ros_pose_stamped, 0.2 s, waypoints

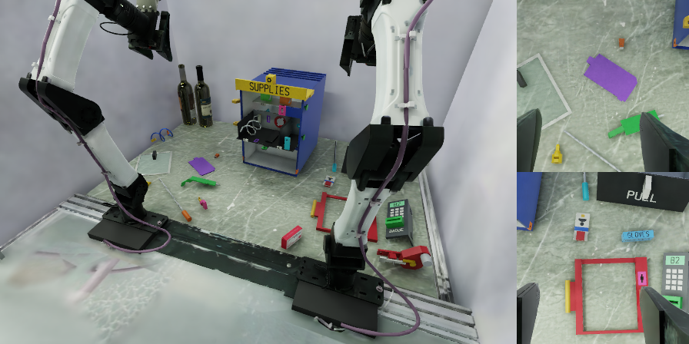R 264 -265 448, 84 2 -54, 3 -100 1, 60. L 249 296 446, 84 2 -55, 2 -100 -2, 60. Camera -447 -266 627, 77 29 -58, 35 -94 0
right_pose: {position: {x: 0.2640, y: -0.2651, z: 0.4484}, orientation: {x: -0.877, y: -0.014, z: -0.480, w: 0.004}}
right_gripper: {position: 0.0604}
left_pose: {position: {x: 0.2490, y: 0.2962, z: 0.4456}, orientation: {x: -0.880, y: -0.003, z: -0.474, w: 0.011}}
left_gripper: {position: 0.0598}

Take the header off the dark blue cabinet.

right_pose: {position: {x: 0.2492, y: -0.2630, z: 0.4332}, orientation: {x: -0.899, y: -0.010, z: -0.438, w: 0.003}}
right_gripper: {position: 0.0596}
left_pose: {position: {x: 0.2362, y: 0.2924, z: 0.4312}, orientation: {x: -0.902, y: -0.011, z: -0.432, w: 0.006}}
left_gripper: {position: 0.0597}
